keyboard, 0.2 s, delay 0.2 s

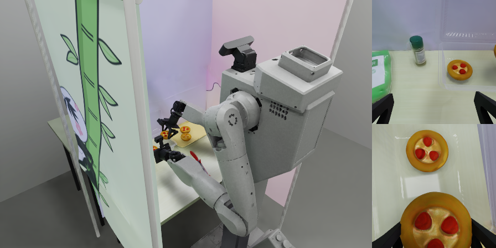R -126 1051 1418, -42 89 -15, -52 -11 85, 67. L -177 999 1190, -60 36 72, 77 1 64, 89. Camera 1149, 0 56 83, 100 0 0

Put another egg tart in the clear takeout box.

R> a4 s2 q1 x7
